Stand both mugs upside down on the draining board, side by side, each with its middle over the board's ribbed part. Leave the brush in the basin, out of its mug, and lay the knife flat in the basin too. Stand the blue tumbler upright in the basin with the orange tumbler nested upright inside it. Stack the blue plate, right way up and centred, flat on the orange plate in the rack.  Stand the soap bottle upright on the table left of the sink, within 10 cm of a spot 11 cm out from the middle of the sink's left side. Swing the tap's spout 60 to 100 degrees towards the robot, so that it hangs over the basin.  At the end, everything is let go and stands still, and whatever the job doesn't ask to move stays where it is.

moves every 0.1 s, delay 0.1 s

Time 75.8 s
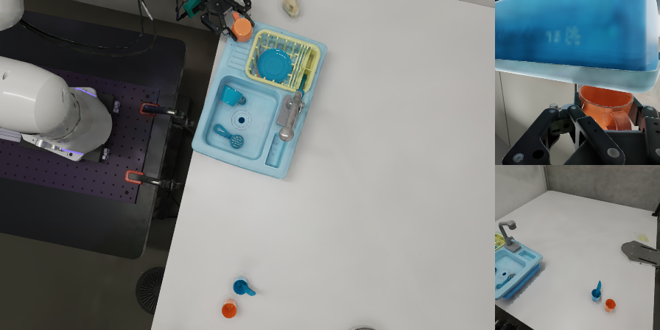C586 R497731351563507423578498563056e418619365

R502501498
hold
hold
hold
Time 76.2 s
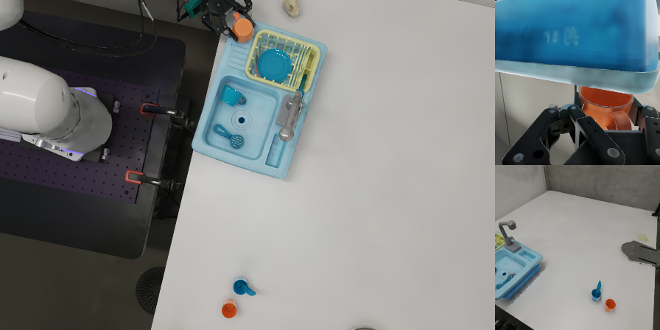C586 R498731351563507423578498563056e418619365

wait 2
R500499500500501500519
R500499500500501500519
R495491501499501502519
R491484501498500503511e482488501
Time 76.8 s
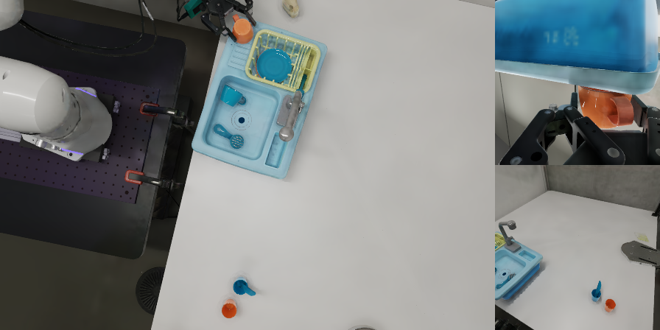C586 R498731351563507423578499563072e417619365

R490471500500500509500e480464493
R490458500503499514500
R493449493511496524500
R496444484519496533500
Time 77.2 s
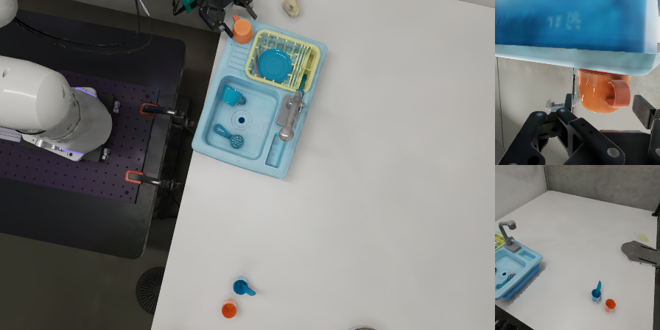C586 R497727353562512423577506563075e415613363

R498447469526494537500
R499450458531492538500
R494465448533491536500
R485478444534490533500
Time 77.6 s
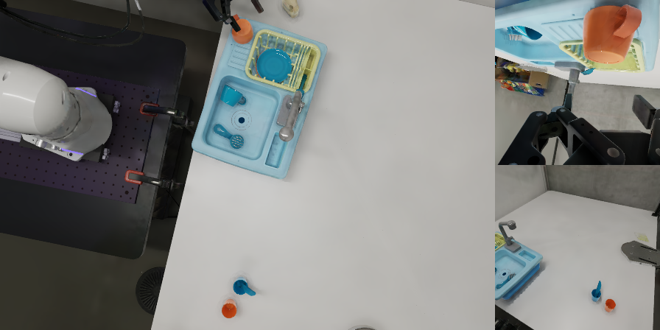C586 R502715349555549432571516569075e418586344

R478490445533490529466
R474497448532489526466
R474500452531489524469
R476501455531489522479
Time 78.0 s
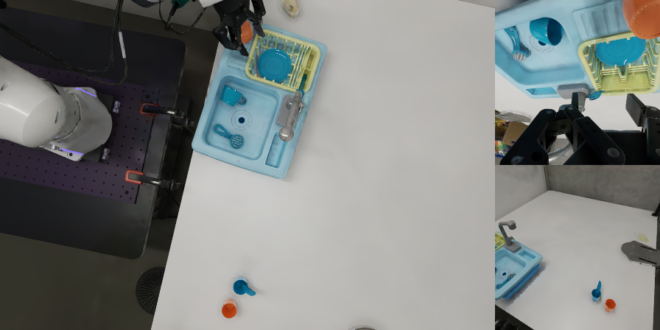C586 R502713333539582458560511579057e420568316

R477505457532490521488
R479509458532491520500
R480521459531491519500
R481533457532490519500
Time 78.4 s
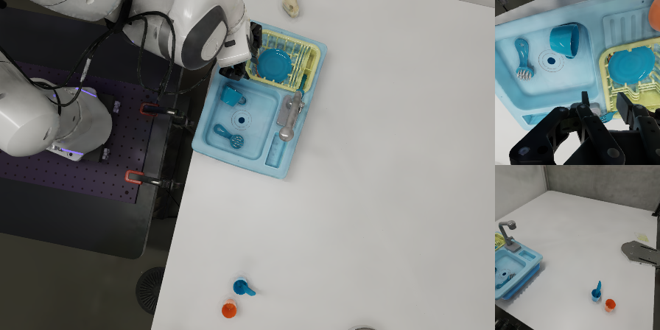C586 R499715321522597487553499585040e421564301

R483546458530491517500e543516484
R484559456528492515500e559524480
R485564457525493512500e565529480
R486567463522495510500e569533478
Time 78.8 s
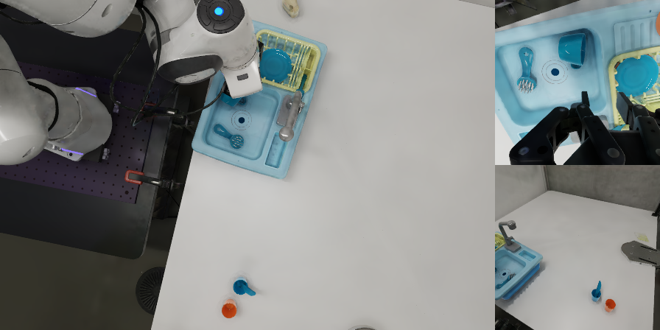C586 R498718315511599502550493586040e424565298

R488559474519496507500e562530480
R490549485515497505500e552526483
R493536495511498503500e539521486
R497523502506498502500
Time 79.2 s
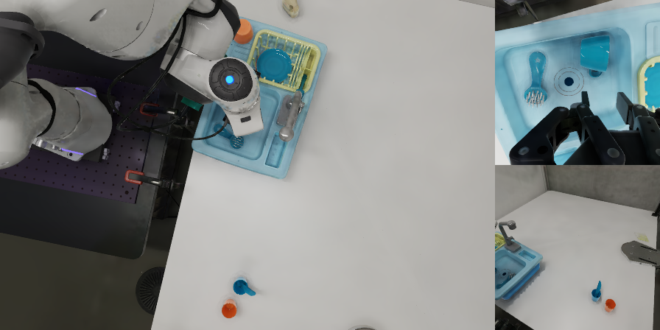C586 R495730305504599516548484586040e434570295

R499511507503499501500
R499503510
R498500509
R497500506
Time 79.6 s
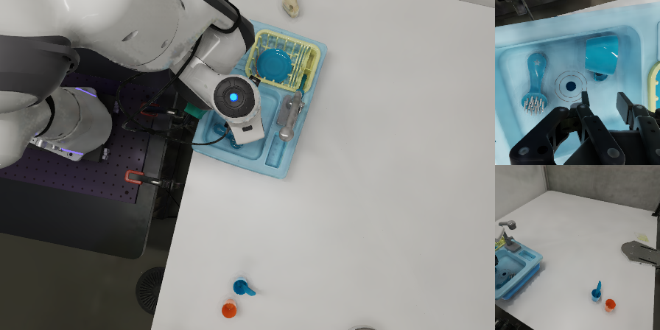C586 R495734305503598520547481586040e440573293

R497500503
R497500501
R498501499
R498501499
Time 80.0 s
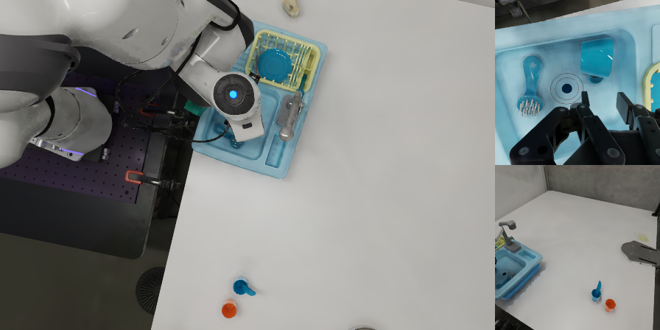C586 R495734307503598521547480586040e440573293

R497501499
R497501500
R497501500
R498500500
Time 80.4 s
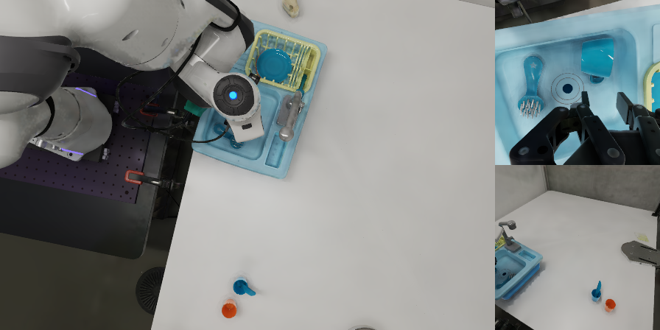C586 R495734307503598521548480586040e440573293

hold
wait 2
R503508501
R505517503500501501500
R507526505
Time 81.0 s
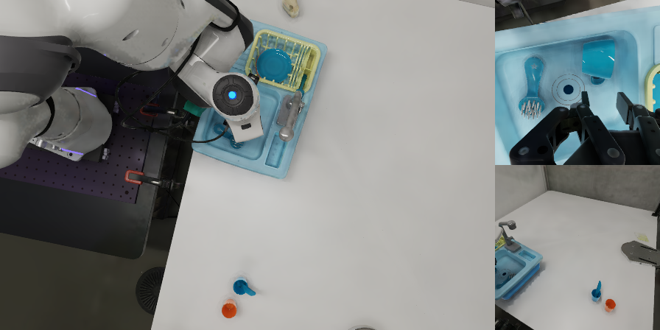C586 R495735307503598520548481586040e441573293

R511533507501502502500
R512535508
R511534507
R509531507
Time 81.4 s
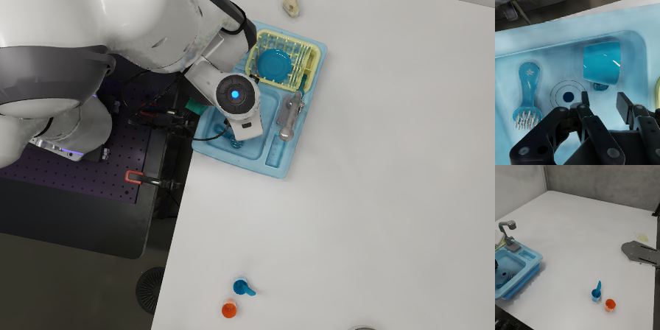C586 R495743308501598520549482585040e448579293

R508527507
R506521507
R505516507
R506510505
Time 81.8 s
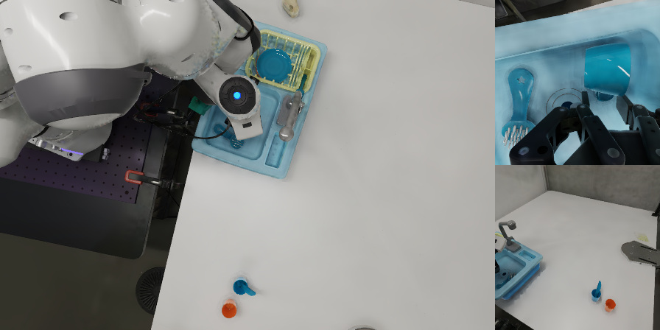C586 R494749310501598520550482585040e453584292

R507506504
R507503502
R507502502
R507502502501500499460
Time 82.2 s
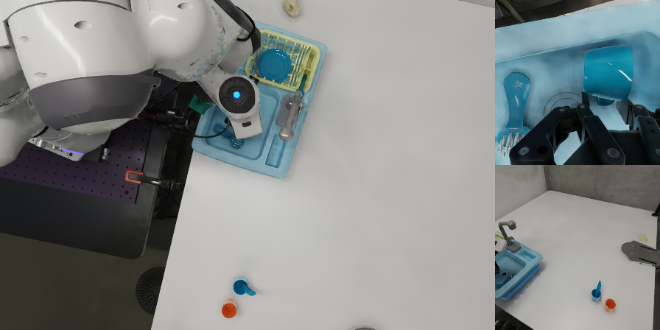C586 R494751310501598520550482585040e455586291

R506502501501500499460
R504502501501500500464
R501502500500500500474
R503501498500500500475
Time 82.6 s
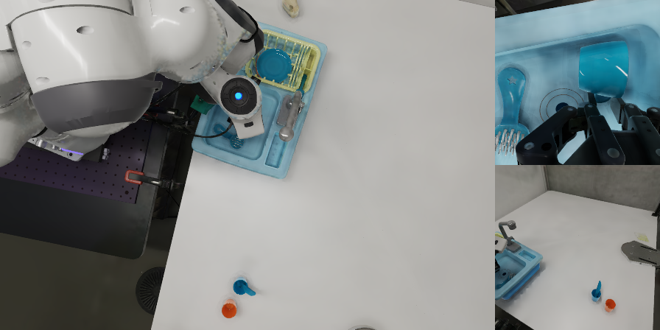C586 R496751311502598521550481585024e456586290

R505499495500501500479
R509499492500503500479
R512499489500505501479
R514499487500507501490
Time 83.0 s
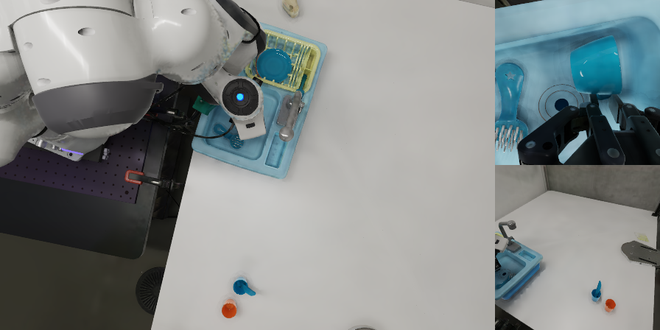C586 R498751310503598521550480584022e456586290

R515499488500509501490
R515499489501510502490
R514499491501510502490
R513500492501508502490
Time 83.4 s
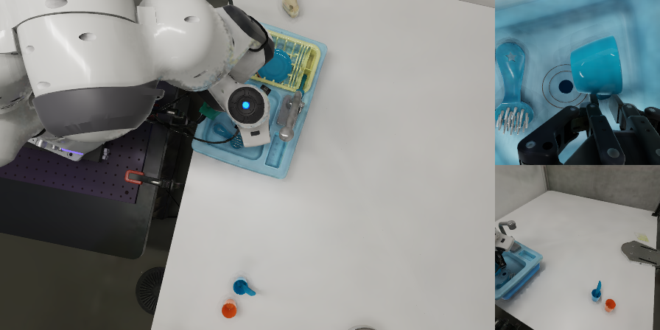C586 R503751305506598520556480580022e456587289

R511501494501506502490
R506501498501504502490
R502501501501503503490
R499501503501502503490
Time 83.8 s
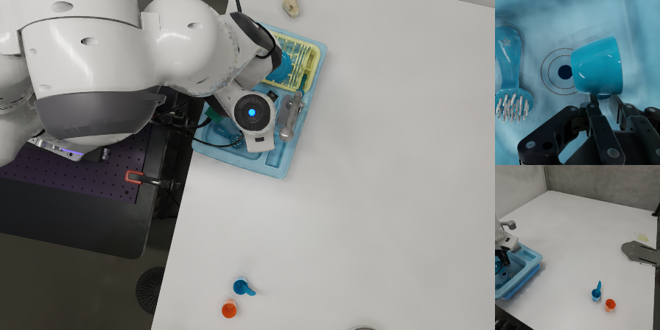C586 R507751302507598520560480577022e457588289

R498501503
R498500504
R498500503
R498500503
